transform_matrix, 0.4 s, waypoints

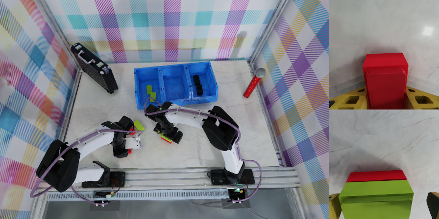R 203 -8 41, -4 -6 -100, -54 -84 7, 87. L 138 227 16, -4 3 -100, -98 -18 4, 31. Camera -156 3 957, 49 1 -87, -2 -100 -2
right matrix: 0.843 -0.537 -0.039 0.203 -0.538 -0.841 -0.062 -0.008 0.000 0.073 -0.997 0.041; gripper: 0.087
left matrix: 0.179 -0.983 -0.043 0.138 -0.983 -0.180 0.027 0.227 -0.034 0.037 -0.999 0.016; gripper: 0.031

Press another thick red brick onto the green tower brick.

right matrix: 0.884 -0.463 0.063 0.252 -0.463 -0.886 -0.023 -0.086 0.066 -0.009 -0.998 0.103
left matrix: 0.188 -0.982 -0.008 0.144 -0.982 -0.188 0.008 0.222 -0.009 0.006 -1.000 0.028; gripper: 0.000
